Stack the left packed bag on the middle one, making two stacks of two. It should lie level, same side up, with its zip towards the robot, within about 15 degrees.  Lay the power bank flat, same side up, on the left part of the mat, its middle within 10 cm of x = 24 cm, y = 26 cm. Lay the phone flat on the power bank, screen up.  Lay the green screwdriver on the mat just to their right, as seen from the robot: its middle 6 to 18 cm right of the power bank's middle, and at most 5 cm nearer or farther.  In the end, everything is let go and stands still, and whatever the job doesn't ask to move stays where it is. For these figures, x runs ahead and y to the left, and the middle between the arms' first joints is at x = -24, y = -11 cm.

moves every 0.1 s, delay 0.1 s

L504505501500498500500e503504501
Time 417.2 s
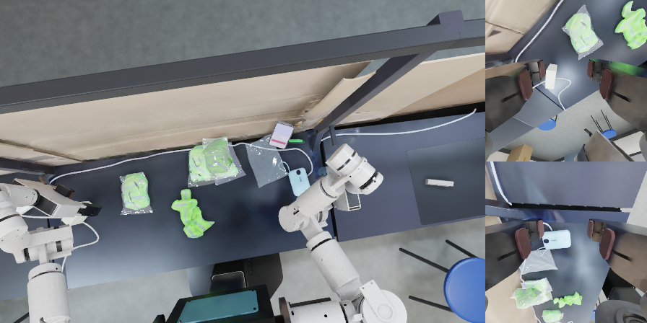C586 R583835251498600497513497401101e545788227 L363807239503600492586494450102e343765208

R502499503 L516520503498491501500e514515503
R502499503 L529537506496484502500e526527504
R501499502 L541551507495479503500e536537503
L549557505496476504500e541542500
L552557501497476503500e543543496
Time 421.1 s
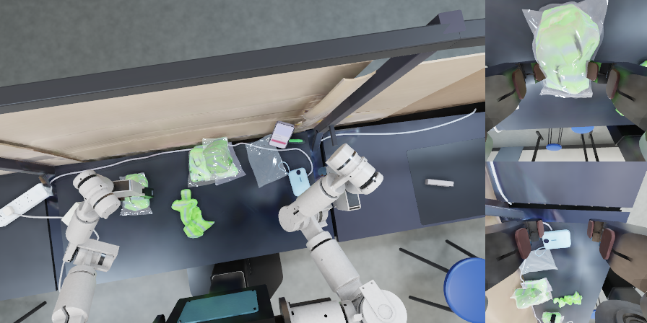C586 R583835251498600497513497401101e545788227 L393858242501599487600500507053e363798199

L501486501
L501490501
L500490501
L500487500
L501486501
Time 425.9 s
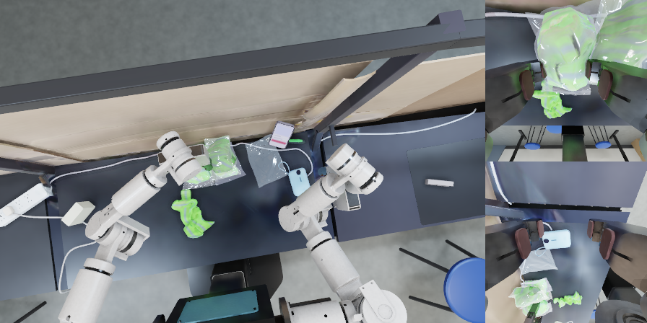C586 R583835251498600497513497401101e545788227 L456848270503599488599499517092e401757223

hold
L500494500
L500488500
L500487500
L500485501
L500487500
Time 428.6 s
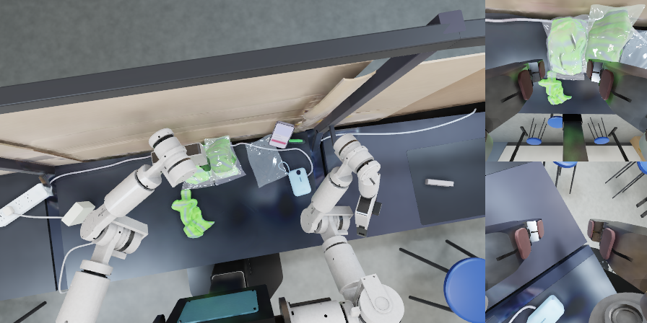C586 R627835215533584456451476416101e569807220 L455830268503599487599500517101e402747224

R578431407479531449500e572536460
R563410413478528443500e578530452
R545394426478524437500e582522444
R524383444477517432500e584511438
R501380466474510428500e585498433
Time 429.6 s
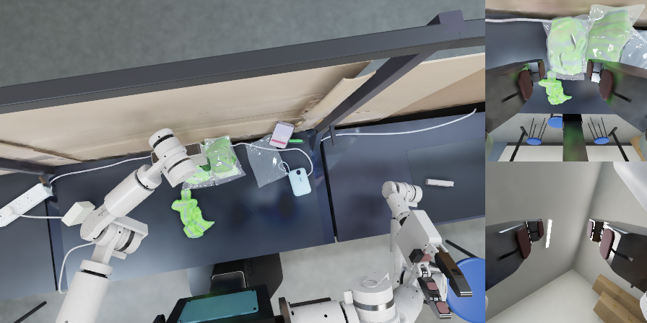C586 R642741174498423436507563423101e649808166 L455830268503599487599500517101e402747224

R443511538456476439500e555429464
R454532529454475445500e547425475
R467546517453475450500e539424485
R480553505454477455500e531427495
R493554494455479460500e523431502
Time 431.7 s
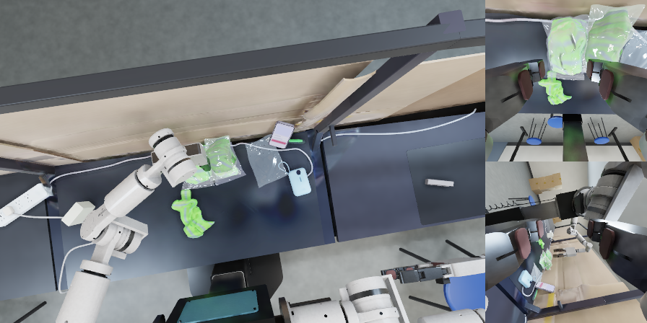C586 R622783182401495487501404526101e683732162 L455830268503599487599500517101e402747224

R495530526486489472500e492454532
R498536530486488468500e486451539
R502542533487488464500e480449545
R506546538490487461500e472448550
R510547545494486459500e464450554
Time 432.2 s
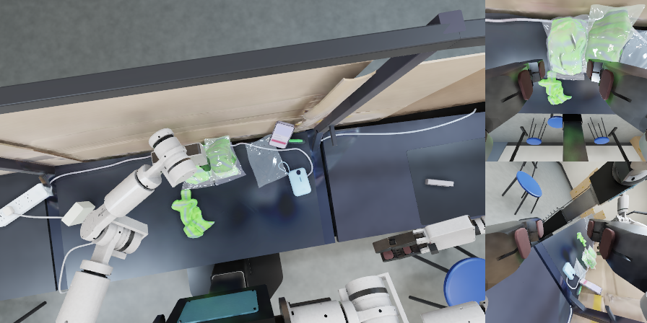C586 R621803198418545465443430544101e675708181 L455830268503599487599500517101e402747224

R509547553500486459500e457453556
R504544561505485462500e449458557
R493540568510483466500e443466557
R476537571513482472500e439473554
R456534568515481479500e436481551
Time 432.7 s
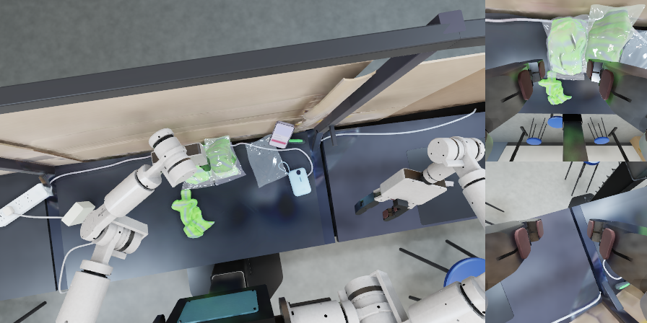C586 R622828231477588458404485522101e651686209 L455830268503599487599500517101e402747224

R437532558515480485500e436488545
R422530544514480491500e438493538
R415528527512481497500e443498531
R417525510509484501500e450501524
R427520498506487503500e459502518
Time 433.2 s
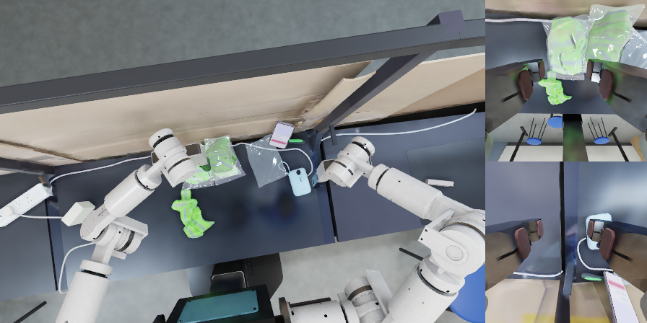C586 R585844256505598481401502489101e621681229 L455830268503599487599500517101e402747224

R444515492503490503500e469503513
R467509493502494501500e481503508
R488503496e493502503
R497501498
hold
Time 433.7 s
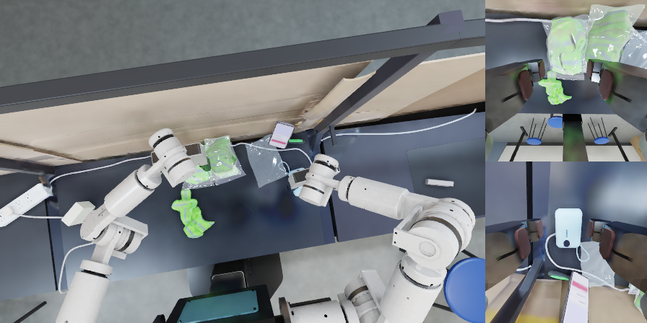C586 R565849255504599487403501477101e608682234 L455830268503599487599500517101e402747224

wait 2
R499505496
R498510493
R498512492
R498512492
R499513495
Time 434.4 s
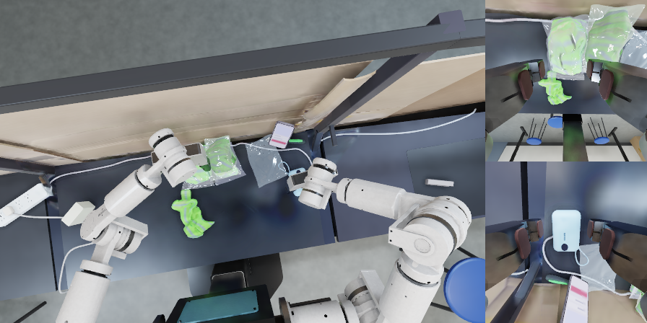C586 R564853252504599487403501477101e607683235 L455830268503599487599500517101e402747224

R500514497
R501514497
R501513497e489502504
R501511497e488501503
R502509498
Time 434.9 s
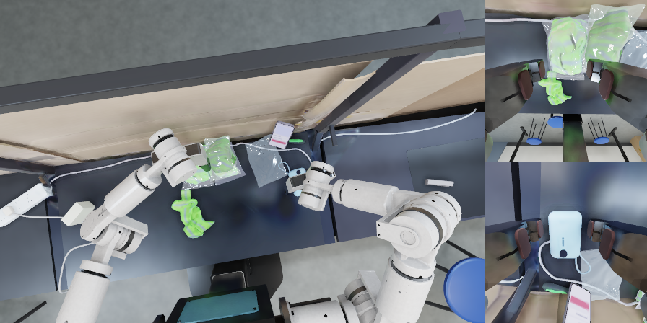C586 R564859251503599487403500477101e603685237 L455830268503599487599500517101e402747224

R501505499499500500460
R500502499499500500460
R500501500500500500460
R500500500500499500460
R500500500500500500460
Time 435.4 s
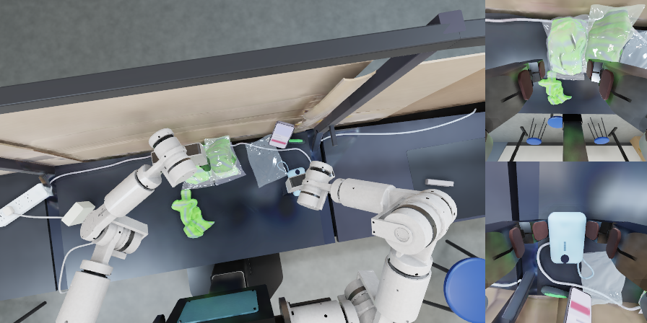C586 R564861251504599487403500477055e602686238 L455830268503599487599500517101e402747224

R500500499500500500460
R500494499
R500488500
R499486501
R499486501e499488491
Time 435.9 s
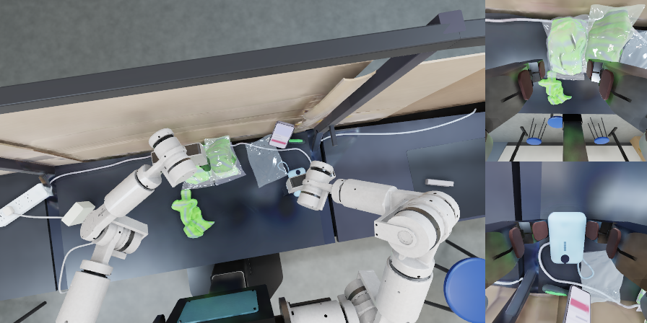C586 R565859250504599486403501477055e602685237 L455830268503599487599500517101e402747224

R499485501e498487490
R501485501
R500492501
R499498501
hold
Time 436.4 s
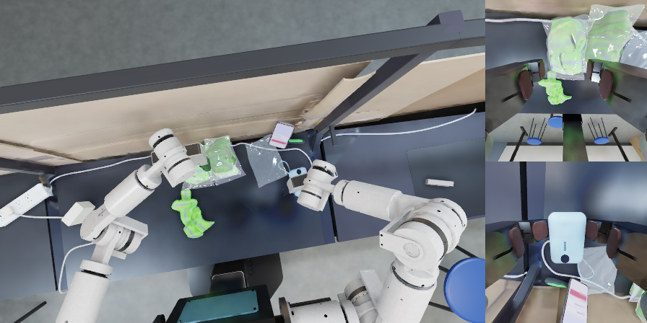C586 R564853251504599487403501477055e603680234 L455830268503599487599500517101e402747224

hold
R496499498500497500490e500501501
R483498494499490501490e496505505
R466496490499482501490e490511510
R452492488499475501490e484516514
R440488487499470502490e480521516
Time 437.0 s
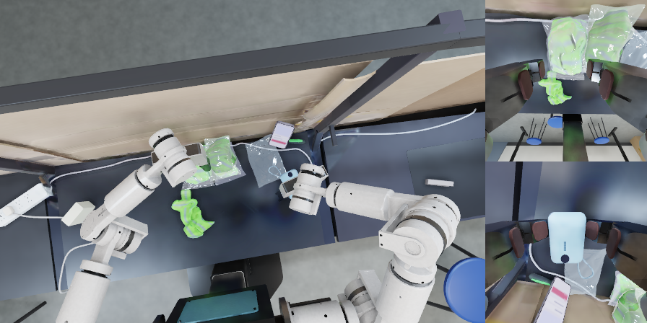C586 R555851248506599487409500458055e600684236 L455830268503599487599500517101e402747224

R432483488501469503490e478523517
R427478490503469505490e478524516
R428474492504470506490e478524514
R433471494504475506490e478523512
R441472496504480506490e480520509
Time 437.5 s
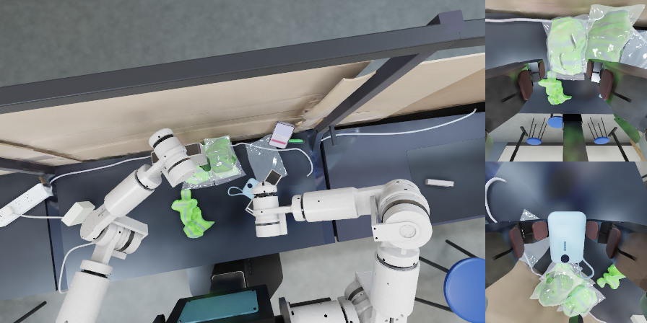C586 R521840243505600495445498416055e590695244 L455830268503599487599500517101e402747224

R454476497504486505490e485515507
R473485498503492503490e490509504
R489494499501497501490e496504501
R498499500
hold
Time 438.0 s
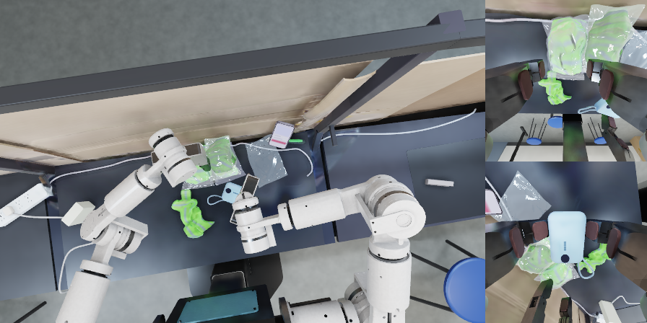C586 R505831243500600500461500408056e584701247 L455830268503599487599500517101e402747224

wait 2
L501499500e500500500
L504499500500497500500e500500500
L508498499501494500500e499501500
L512496498501492499500e499502500
L514495497501490499500e499501500
L517494495501488499500e499501500
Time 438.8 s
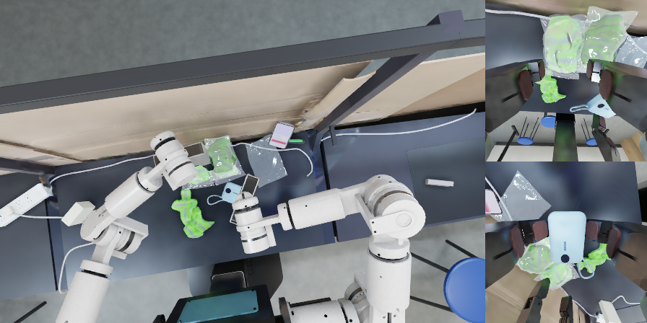C586 R505831243500600500461500408056e584701247 L459828268505599489596498527101e402747224

L520494494501486499500e500501500
L521493493501485498500e500501500
L522492491500484498500e499502500
L523492490499483498500e501501500
L524492488499483498500e500501500
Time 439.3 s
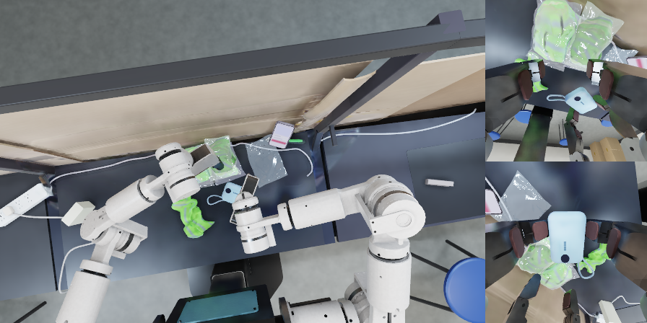C586 R505831243500600500461500408056e584701247 L469825265510599491586496551101e402748224

L523492486499483498500e499502500
L522492485499483498500e499502500
L522492484498484498500e499502500
L520492484498485498500e500501500
L518493484498485498500e499502500
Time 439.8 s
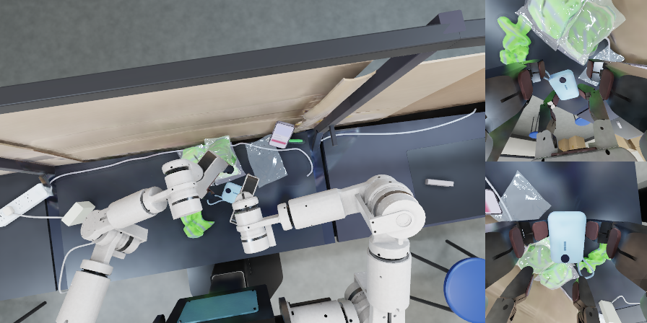C586 R505831243500600500461500408056e584701247 L483820256517598493562495579101e402748224

L516494484497486498500e499502500
L514495485497488498500e499502500
L512495487498490499500e500501500
L509496489498492499500e500501500
L507497492499495499500e499501500
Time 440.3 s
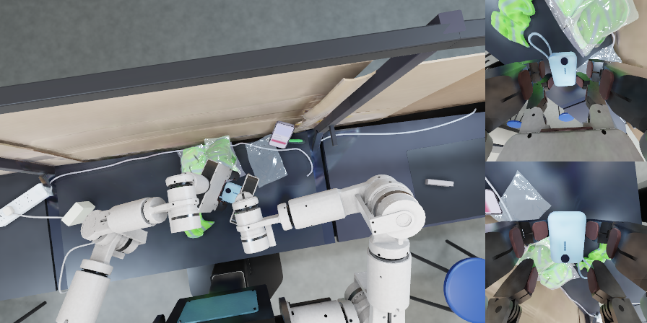C586 R505831243500600500461500408056e584701247 L490817249522597493541497591101e402749224

L504499496499497499500e500500500
Le500500500
hold
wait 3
L500506499
L500512499
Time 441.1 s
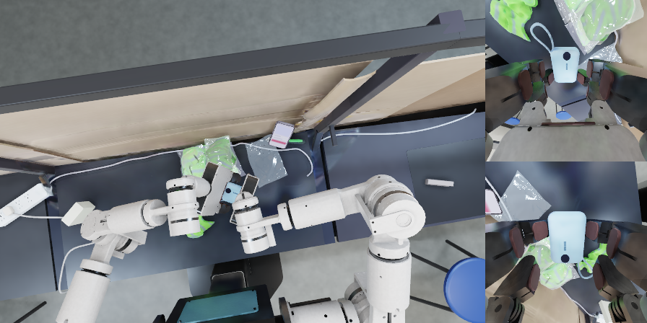C586 R505831243500600500461500408056e584701247 L492817247523597493538498593101e402749224

L500514499e507519496
L500514499e509521495
L502510497
Re499493496 L501510499
Re498491496 L501513500
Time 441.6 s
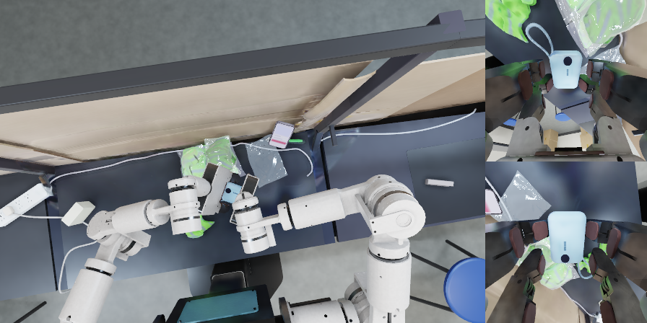C586 R505831242500600500461500408055e584701247 L492823247523597493537498593101e403758222

L501515499
L500514499e505515496
L500510499e506513496
L502504498500500500460
L501500499500501500460
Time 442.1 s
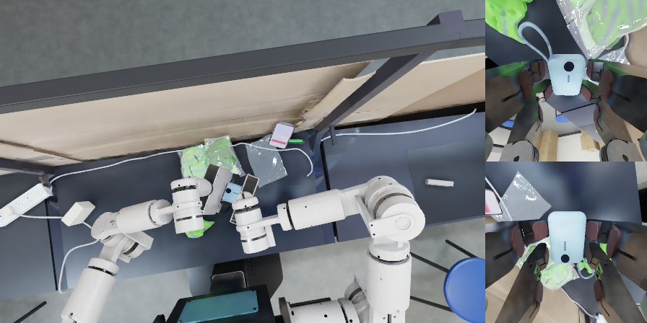C586 R505831243500600500462500408055e584699246 L492830246523597493537498593090e403763221

L500500500500500500460
L500500501500500500460
L500499500500500500460
L500499500500500500460
L500500500500500500460
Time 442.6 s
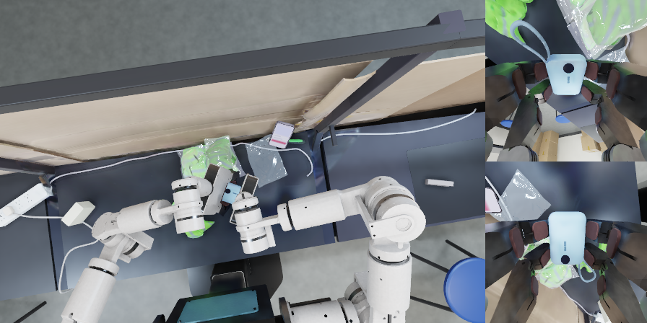C586 R504831243499600500462500408055e583699246 L491830246522597493537499593057e403763221

R500500499500500500540
R500500499500500500540
R500500500500500500540
R500500500500500500515
R500500500500500500514
R500500500500500500505
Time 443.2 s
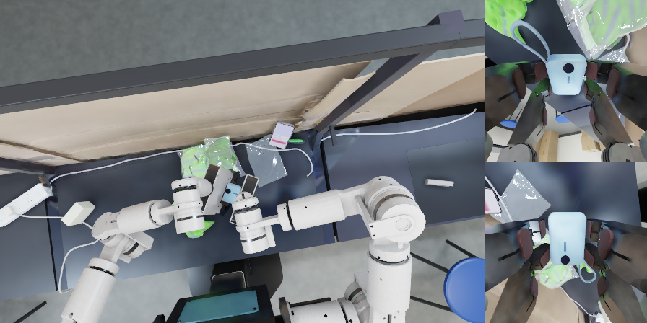C586 R504831242499600500462500408098e583699246 L492830246523597493537498593057e403763221

hold
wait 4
R500496500 L496499501
R500491500 L492498503
R500490500e500488494 L492497504
R500491501e500488493 L492498504
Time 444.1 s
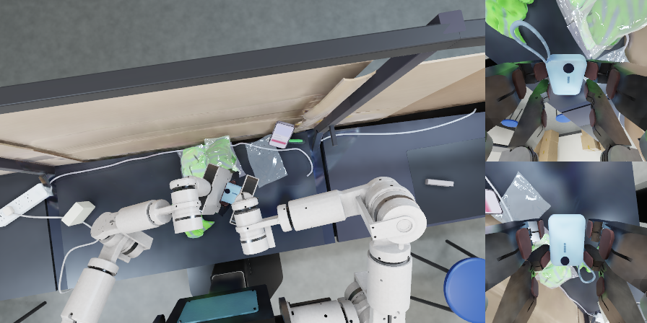C586 R505829242500600500462500408101e583698245 L490829246523597492538498593057e402763221

R500491502 L493498503
R500492500 L493498502
R500493500 L494498502
R500494500 L495499503
R499495500 L495499503
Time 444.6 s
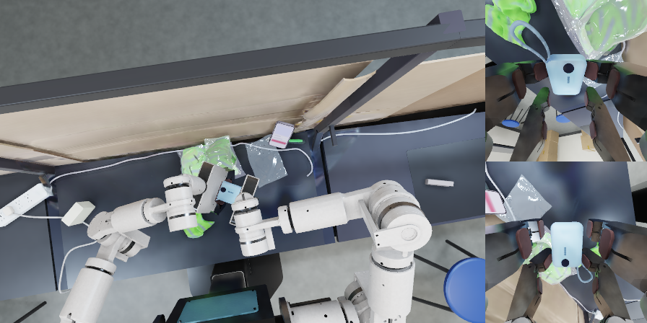C586 R505825242500600500462500408101e584694243 L487828248523597492538498593057e400763221

R499495500 L496499502
R500496500e499491495 L496499501
R500496500e499490494 L496499501
R501496502 L497499502
R500496501 L497499501
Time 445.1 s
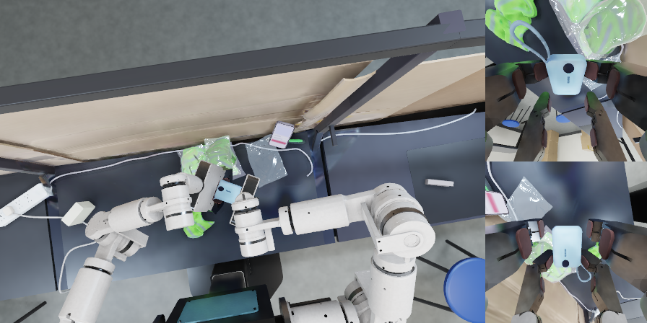C586 R505823242500600500461500408101e584691241 L485828249523597492537498593057e399763222

R499497500 L497499501
R500498500 L498499501
R500498500 L498499501
R500497500 L498500501
R500497500e499492495 L498500501
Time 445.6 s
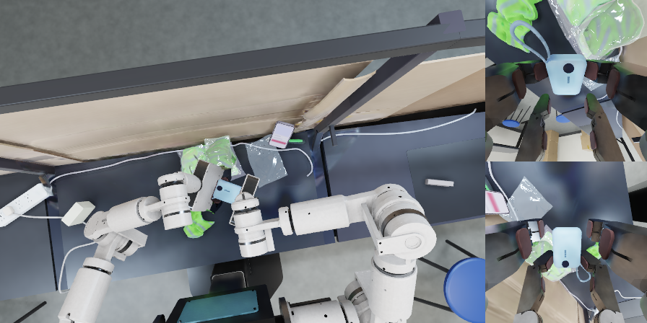C586 R505822242500600500462500408101e584690241 L484827249523597492537498593057e398763222

R500497500e499492494 L497500501
R500497501 L497499501
R500498500 L498499501
R500498500 L498499501
R500498500 L498499501
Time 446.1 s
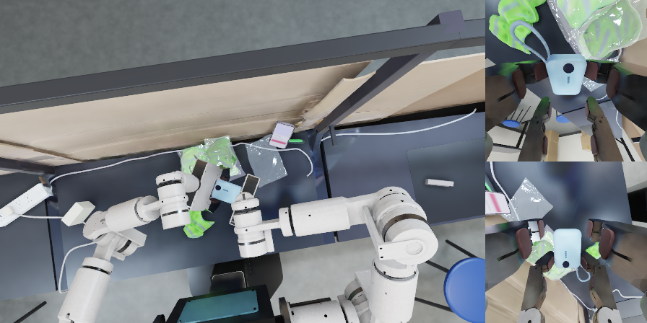C586 R505820242500600500461500408101e584688239 L483827249523597492537498593057e397763222

R500497500 L498500501
hold
Re499495497
Re498496497
hold
